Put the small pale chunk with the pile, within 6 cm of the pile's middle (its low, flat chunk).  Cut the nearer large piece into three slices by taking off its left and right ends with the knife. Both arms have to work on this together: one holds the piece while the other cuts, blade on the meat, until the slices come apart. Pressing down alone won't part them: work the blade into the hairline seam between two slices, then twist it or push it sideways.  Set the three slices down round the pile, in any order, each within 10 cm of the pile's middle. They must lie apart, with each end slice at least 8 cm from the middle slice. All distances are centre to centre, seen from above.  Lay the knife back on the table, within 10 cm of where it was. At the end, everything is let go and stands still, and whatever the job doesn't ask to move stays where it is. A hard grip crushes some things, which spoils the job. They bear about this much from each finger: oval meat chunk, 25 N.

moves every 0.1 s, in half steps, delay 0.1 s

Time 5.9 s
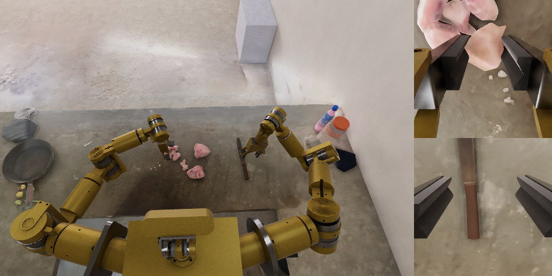C560 R558794392499599514600500507062e612734357 L445800396501600506512506401031e389718354

R490502500 L523496523506564499500
L521496522507556501500
L521496519506548502500
L516498512503534500500
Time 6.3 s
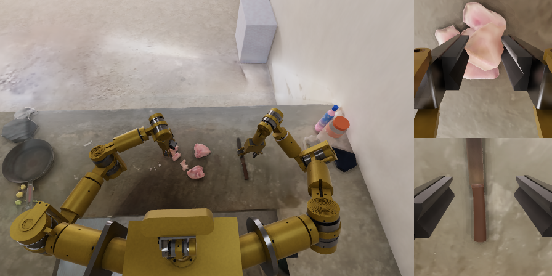C560 R556794392499599514600500508061e610735357 L450800401505599509467510406031e390715354

L511498509503522500500
L504500505502510501500
hold
hold
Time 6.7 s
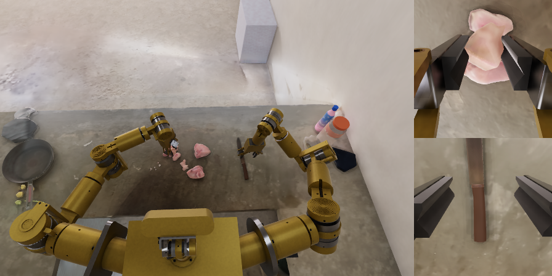C560 R556794392499599514600500508061e610735357 L451799402506599510454511412031e392714354

hold
hold
R499510494496498499500 L500518503
R497522488493498499500 L499536507501500498500
R497542475486496499491 L498542506
